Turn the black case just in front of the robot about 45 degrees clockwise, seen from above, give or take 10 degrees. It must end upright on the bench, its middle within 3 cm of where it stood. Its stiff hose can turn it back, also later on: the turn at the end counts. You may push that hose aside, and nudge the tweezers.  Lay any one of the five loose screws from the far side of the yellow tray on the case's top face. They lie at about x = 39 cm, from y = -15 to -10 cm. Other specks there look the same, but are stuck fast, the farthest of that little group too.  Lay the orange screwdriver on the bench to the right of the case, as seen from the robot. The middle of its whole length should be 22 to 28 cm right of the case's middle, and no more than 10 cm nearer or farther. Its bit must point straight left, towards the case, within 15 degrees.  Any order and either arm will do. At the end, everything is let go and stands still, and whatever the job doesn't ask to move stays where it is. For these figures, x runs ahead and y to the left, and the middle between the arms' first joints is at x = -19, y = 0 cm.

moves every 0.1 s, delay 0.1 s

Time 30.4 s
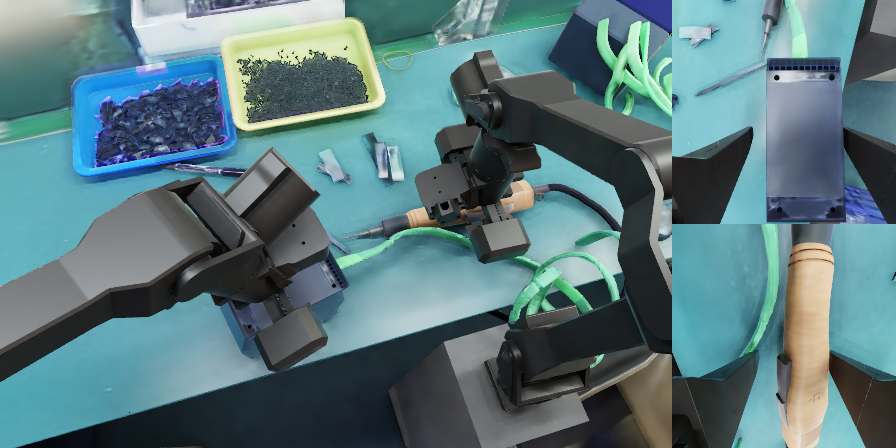C568 R542668323501600496476504597062 L482646291526595514548499412079

R489463512504510503485 L473457493503490497500
R485467517505513504480 L466461493504487496500
R484468518505514505485 L464461492505487496500
R483468520506515505474 L463463491504488496500
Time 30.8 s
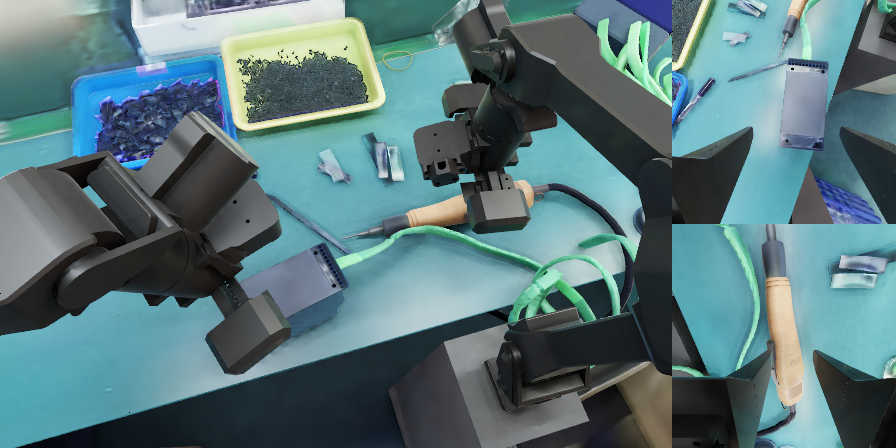C568 R537652329497600502492498600020 L470626289529593523561501421079

R483469520506515505491 L464463491504488495500
R490482512503509503491 L474473493503491496500
R496494504501503501509 L485483496502494498500
L490489497501497499500
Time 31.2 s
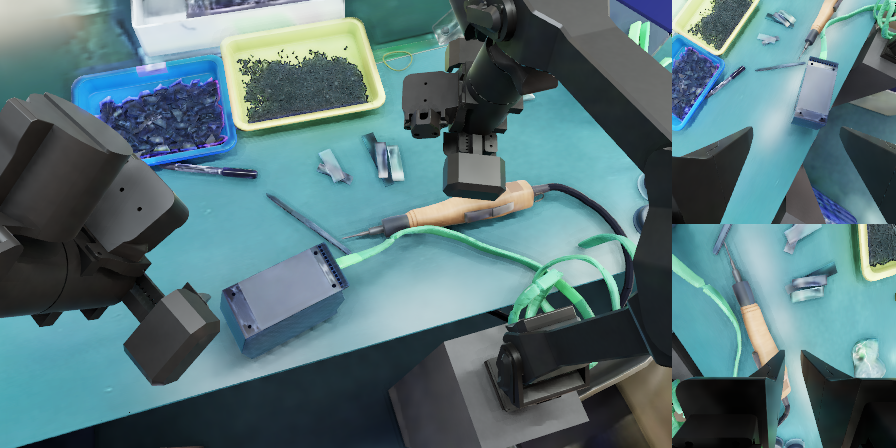C568 R533644334494599508507493600013 L460616286530591530570501429079

L490489498502497499500
L490488498502496498500
L490489498501496499500
L491490497501497499500
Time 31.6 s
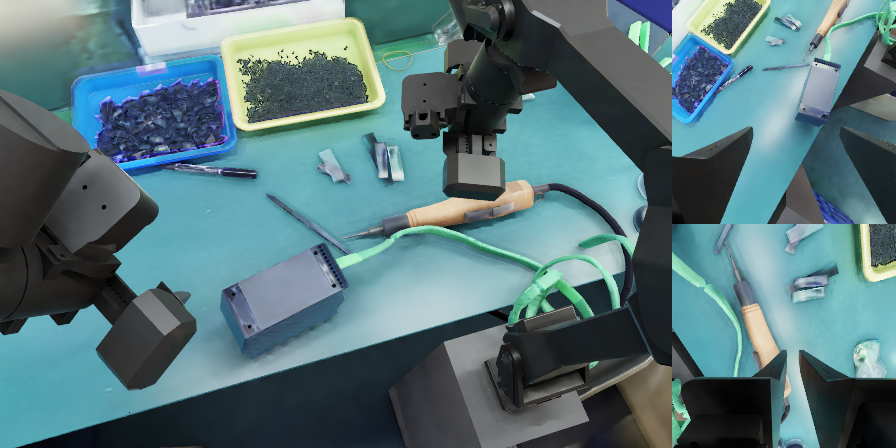C568 R533644334494600508506493600011 L456611285530590533573501432079

L494492498
L494493498501498499500
L493493499501497499500
L493493498
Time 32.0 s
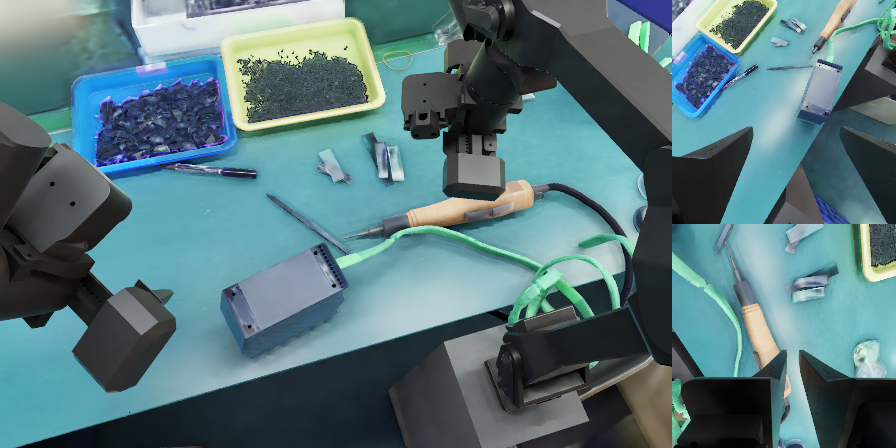C568 R533644334494600508506493600011 L453608285529589535576501435079

L494493499501498499500
L495494499
L496494499501498499500
L496495499
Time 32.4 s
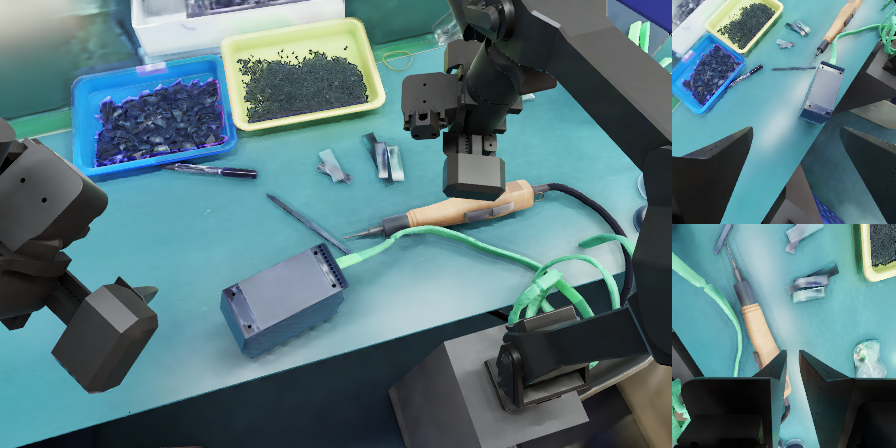C568 R533644334494600508506493600011 L451606284529588537577501436079

L496495499
L496495499501499499500
L497496499
L497496499501498500500
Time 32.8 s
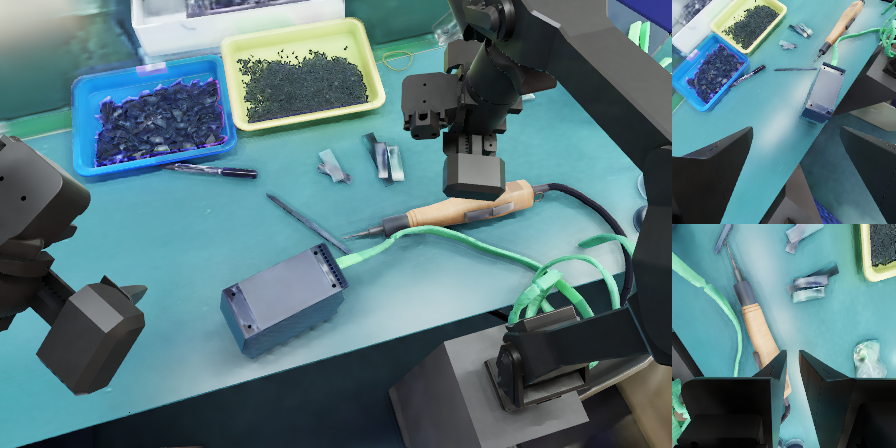C568 R533644334494600508506493600011 L449604284529588538578501438079

L497496499
L497496499
L496497500500499499500
L497496500
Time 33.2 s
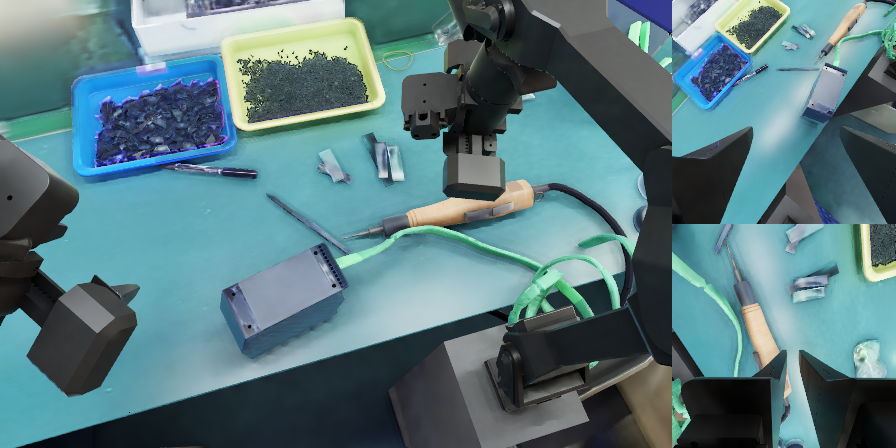C568 R533644334494600508506493600011 L448603284528588539580501440079

L497496499501499499500
L497496499
L497496499500499500500
L499497499
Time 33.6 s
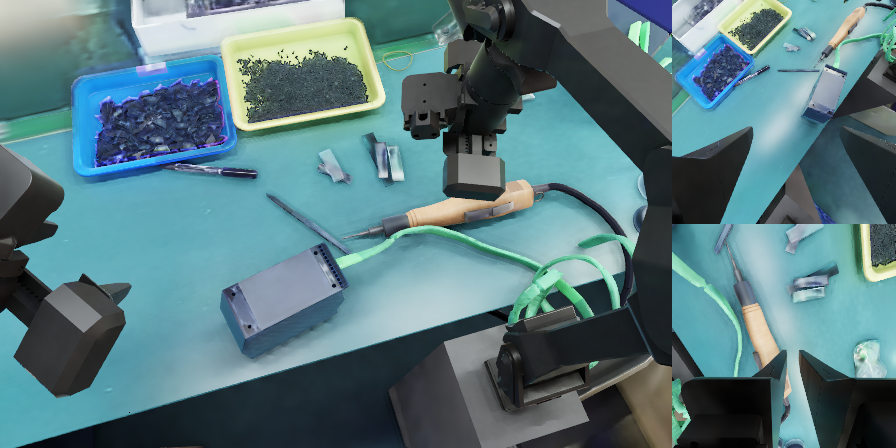C568 R533644334494600508506493600011 L447602284529587540580500440079

hold
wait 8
R500499501
R499500504500502500500
R496500509501505500500
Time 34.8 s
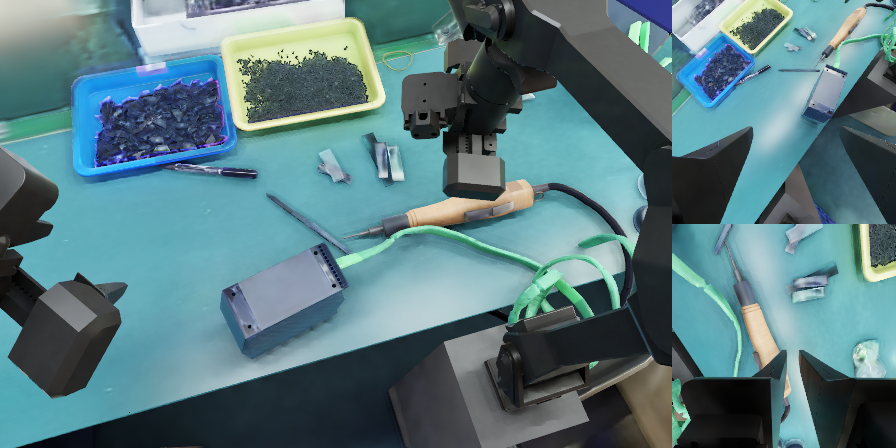C568 R533644334494599508506493600011 L447601283529587539581500441079

R494500513501509500500
R492499518502511500500
R490500522502513500500
R488500526503515500500
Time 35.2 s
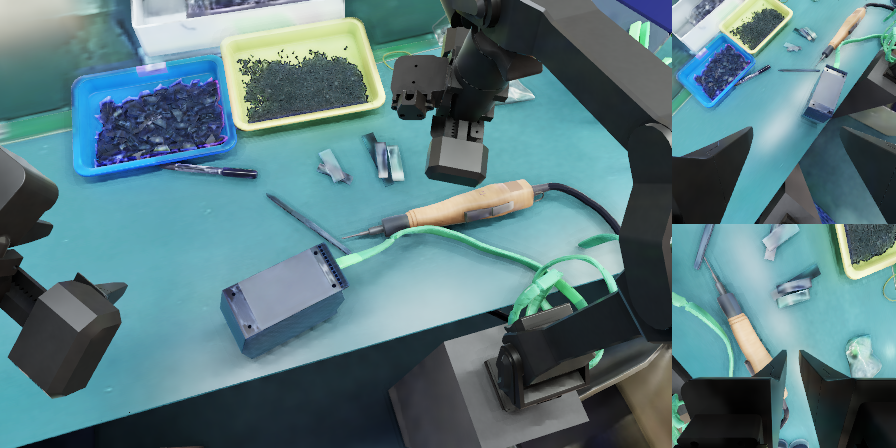C568 R530644340495599511518490598011 L447601283529587539581500441079

R486501528504518501500
R484502530505519501500
R481503532505520502500
R479504533505521502500
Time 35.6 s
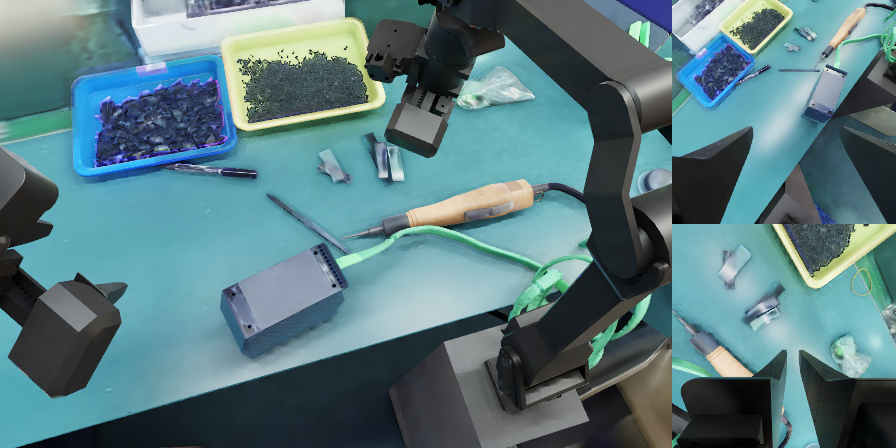C568 R524645351499598517542485590011 L447601283529587539581500441079

R477506534505523503500
R475507534506523504500
R474508533507523505500
R472509531507523506500
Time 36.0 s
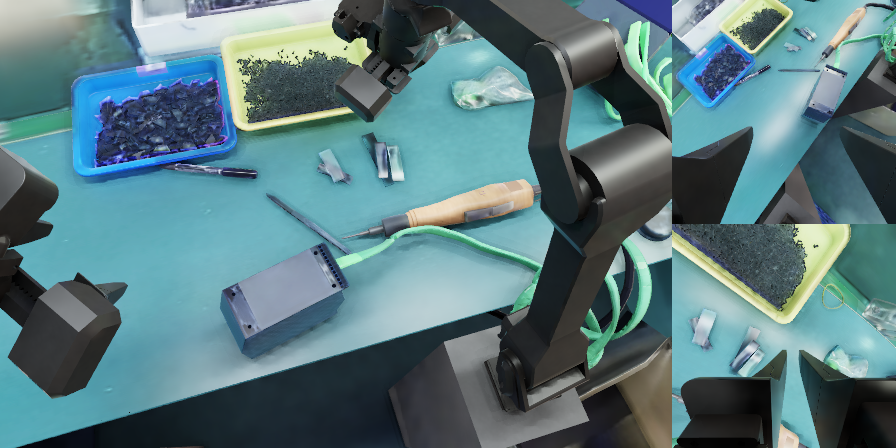C568 R515648365503597525567479571011 L447601283529587539581500441079

R471510531507523507500
R471510529507523507500
R470512527508523508500
R471513524507521508500
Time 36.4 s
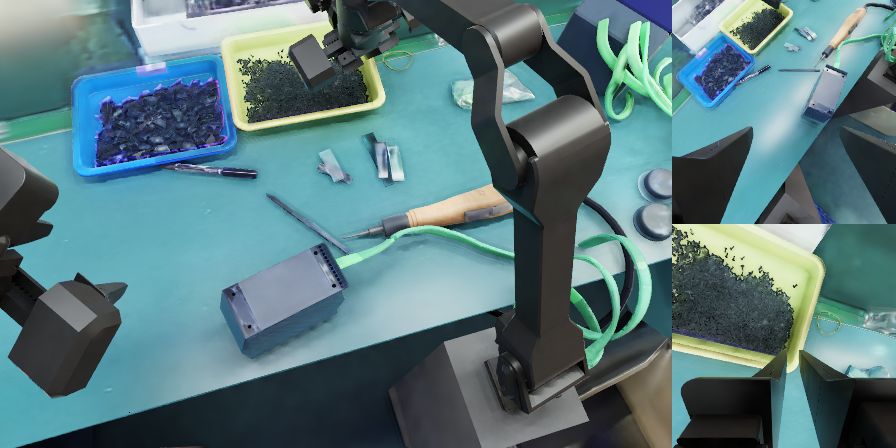C568 R503652377505594534588479544011 L447601283529587539581500441079

R472513522507520508500
R473512519507519508500
R475512517506517508500
R477512514505515509500
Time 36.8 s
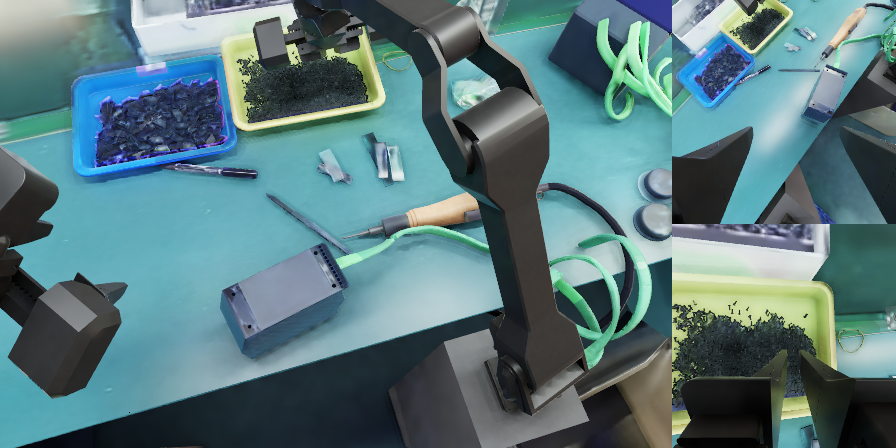C568 R491659386507590543598486512011 L447601283529587539581500441079

R480511512505513508500
R483510509504511506500
R486508507503509505500
R490506505502507504500
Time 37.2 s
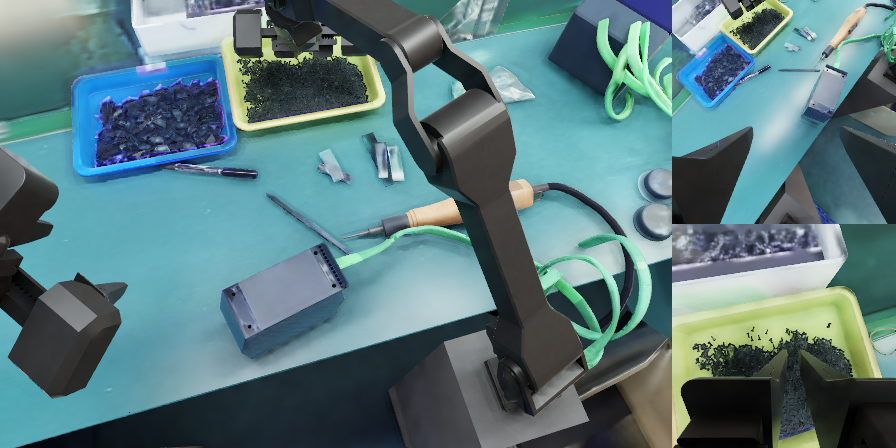C568 R485662389507588548600494497011 L447601283529587539581500441079

R495504503502504502500
R499502502
hold
hold
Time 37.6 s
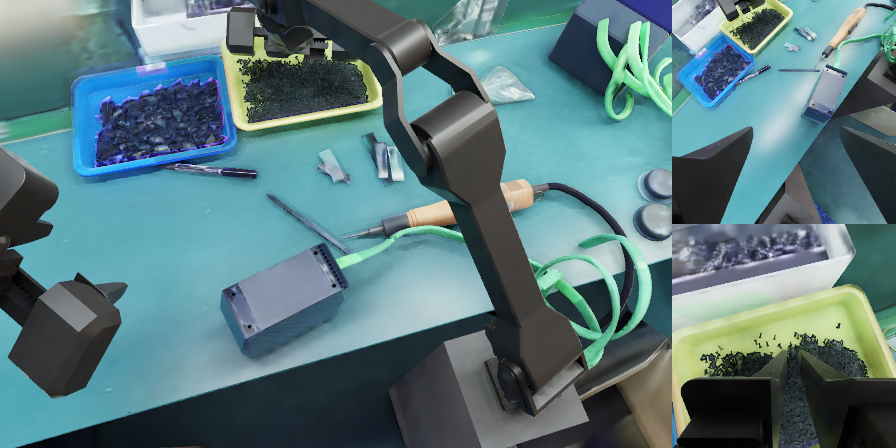C568 R483663391507587549600496492011 L447601283529587539581500441079

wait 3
R499502501
R499503502
R498504502
R498504503
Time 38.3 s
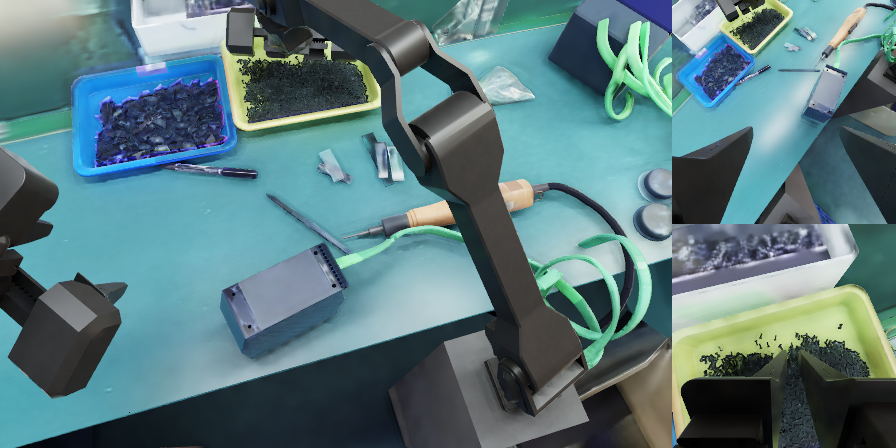C568 R482664391507587549600496492011 L447601283529587539581500441079

R498504503
R498503503
R498502502
R498502503
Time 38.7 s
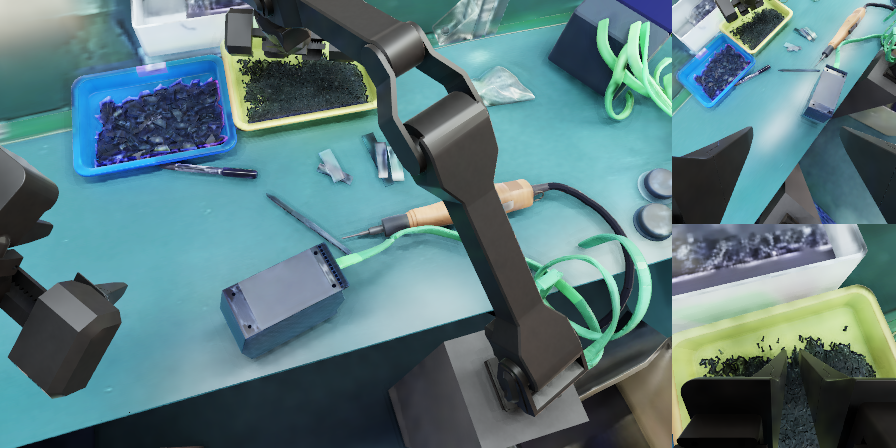C568 R482666392507587549600496492011 L447601283529587539581500441079

R498503503
R499504503
R499504503
R498503503
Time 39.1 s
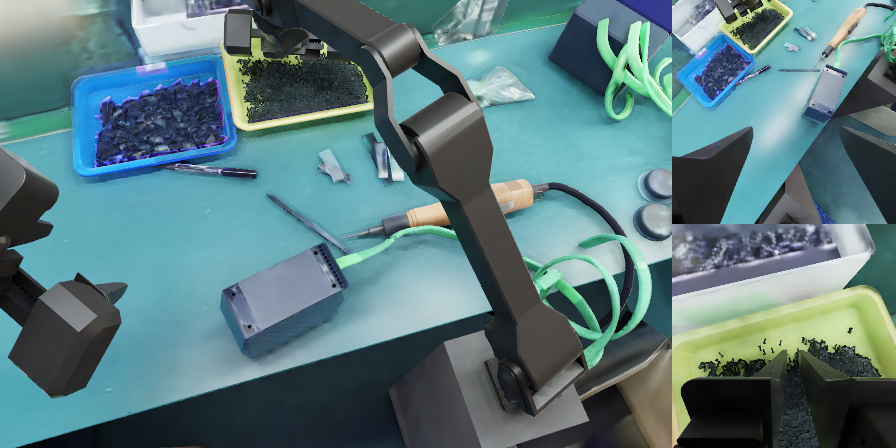C568 R481667393507587549600496492011 L447601283529587539581500441079

R498503503
R498502502
R499503502
R498502503
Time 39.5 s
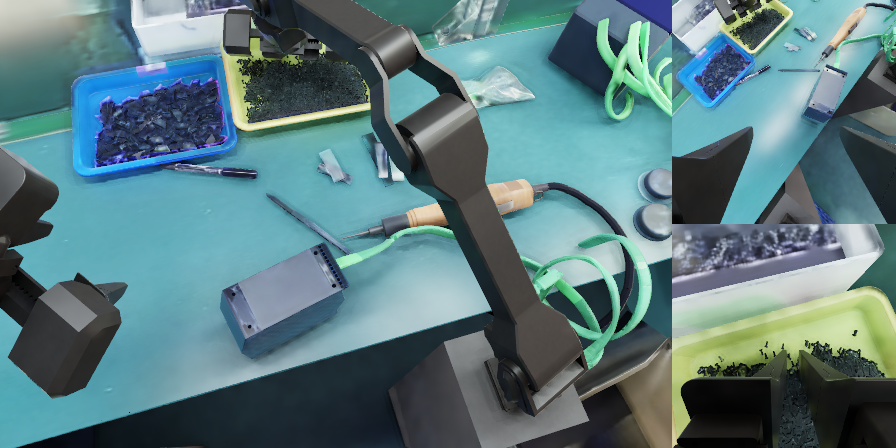C568 R480668394507587549600496492011 L447601283529587539581500441079

R498504503
R498503504
R499504503
R498503502
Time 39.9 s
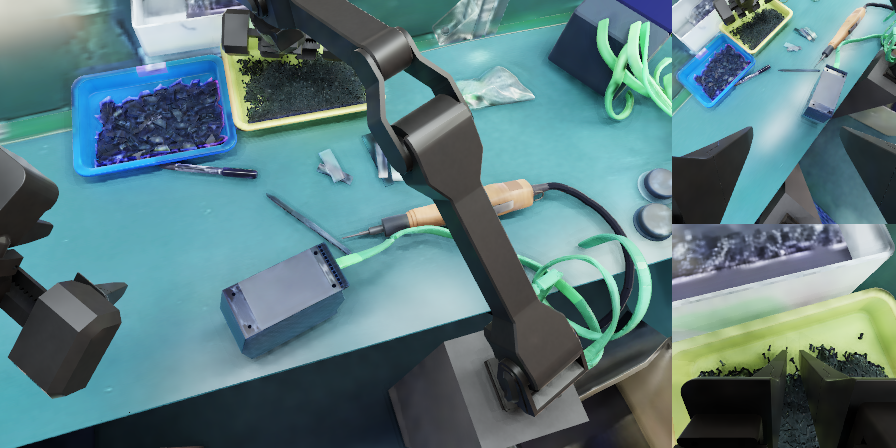C568 R480669395507587549600496492011 L447601283529587539581500441079

R499503502
R499502502
R499503502
R499505503
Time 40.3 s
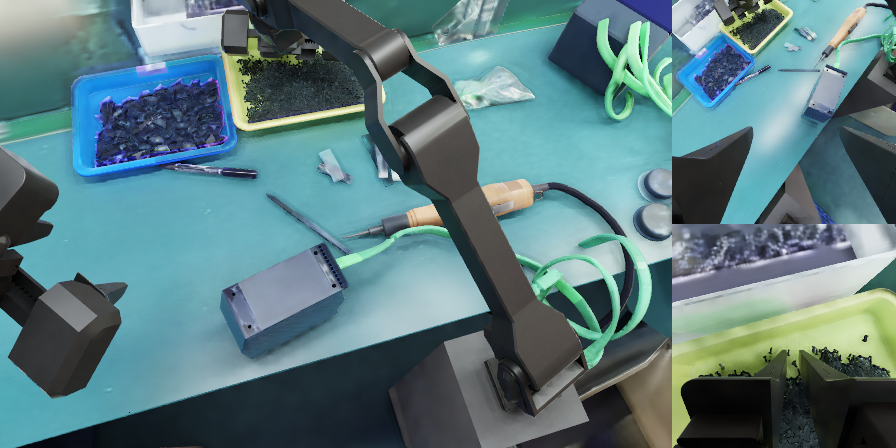C568 R479670396507587549600496492011 L447601283529587539581500441079

R498505503
R498504503
R499502502
R499503501
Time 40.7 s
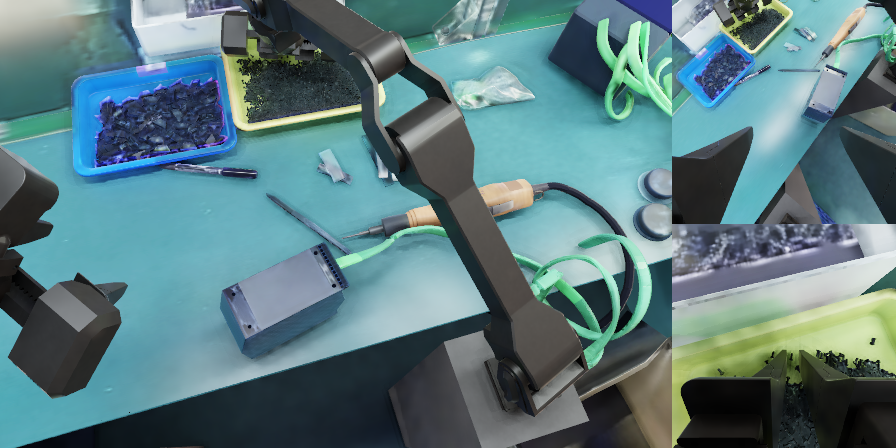C568 R479672397507587549600496492011 L447601283529587539581500441079

R500504502
R499505502
R499506501
R500500500
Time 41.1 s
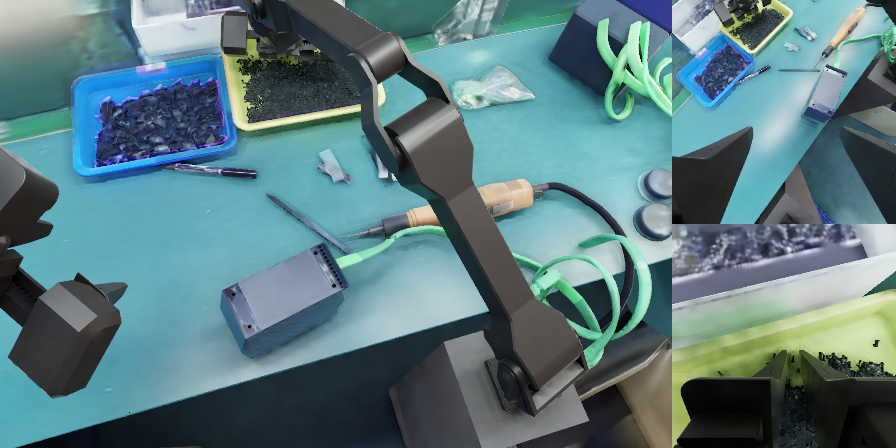C568 R478672398507586550600497492011 L447601283529587539581500441079

R500500500
R500502500
hold
R500503500
R501505500
R501506499
R500500500
R500500500
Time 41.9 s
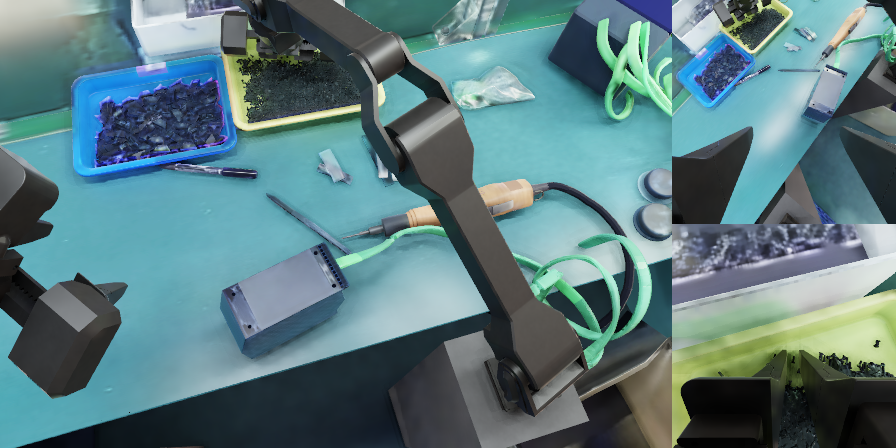C568 R478672398507586550600497493011 L447601283529587539581500441079

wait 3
R500503500
R500503500
R500503500500500500495
R500503500500500500495
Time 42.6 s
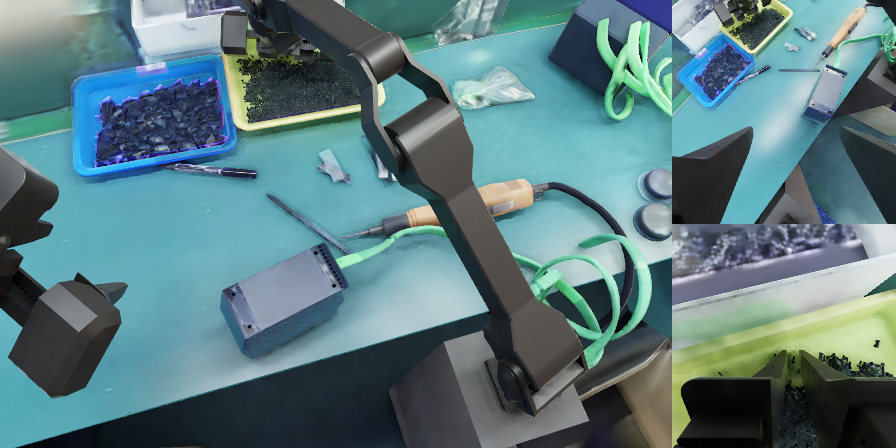C568 R478672398506586550600497493006 L447601283529587539581500441079

R500502500500500500495
R502502500
R502502500
R502502500
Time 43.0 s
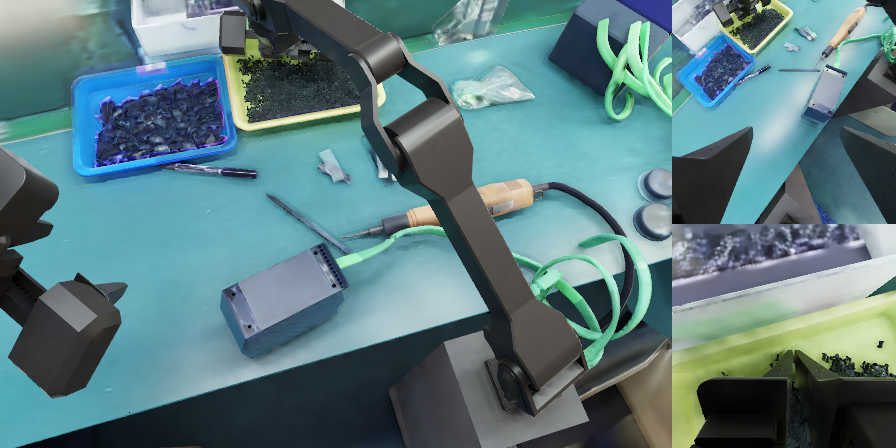C568 R478672398506586551600497493001 L447601283529587539581500441079

R501502499
R501502499500500499509
R502502500
R501502500
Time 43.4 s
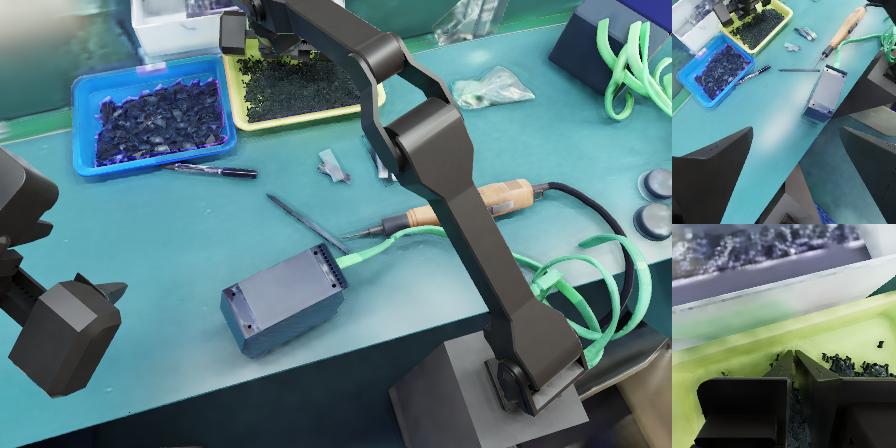C568 R478672398506586551600497493001 L447601283529587539581500441079

hold
R501502499
hold
R501502499
R502502500
R502502500
R501502499
R501492497
R502482495
R501467485
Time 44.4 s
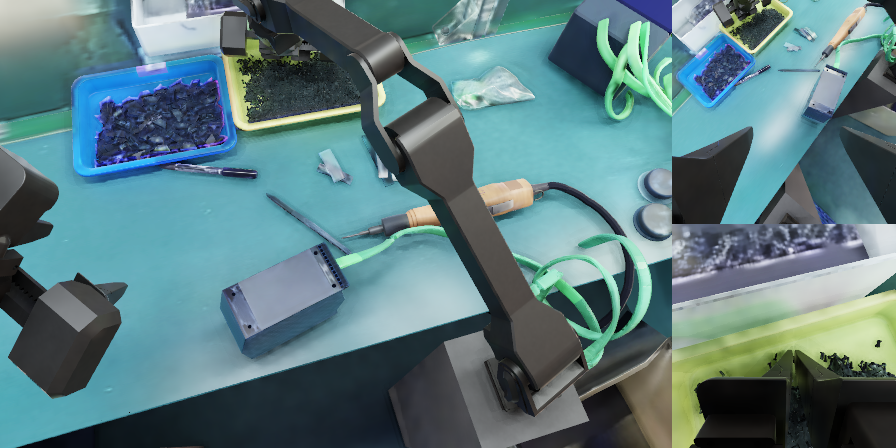C568 R479672397507586550600496493001 L447601283529587539581500441079

R498455476
R497452468
R498453465
R499471479
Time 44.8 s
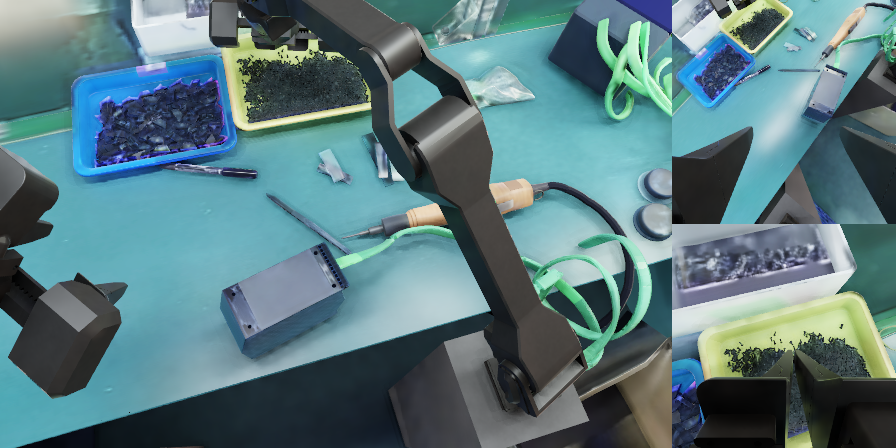C568 R478655388507586550600496493001 L447601283529587539581500441079

R499489493
hold
hold
R499497500
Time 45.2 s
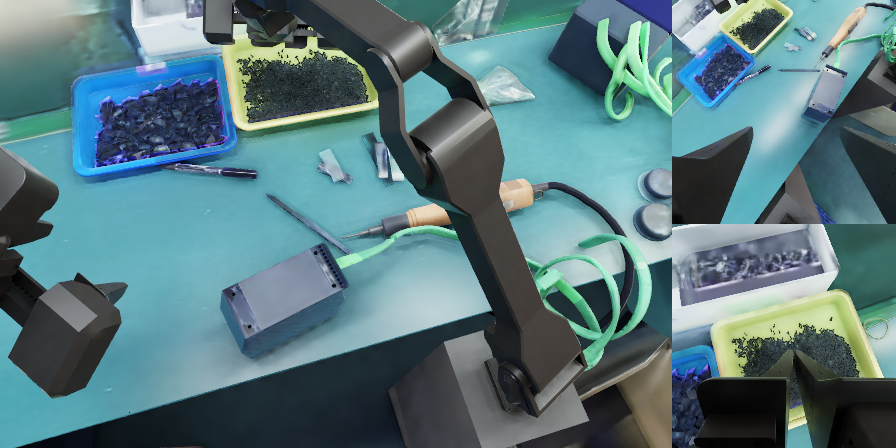C568 R478650384508586550600496492001 L447601283529587539581500441079

R499497500
R500498500
R499498500
hold
hold
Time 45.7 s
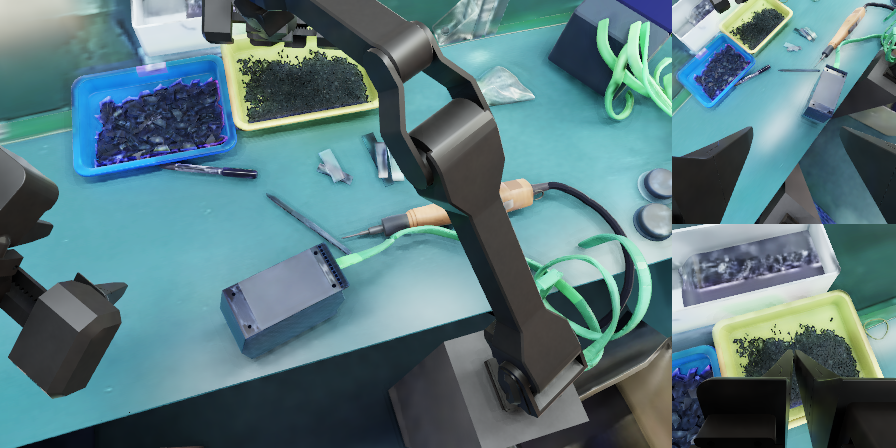C568 R478650384507586550600496493001 L447601283529587539581500441079

hold
R498499497499499500500
R494495488499496500500
R488489474499491500500
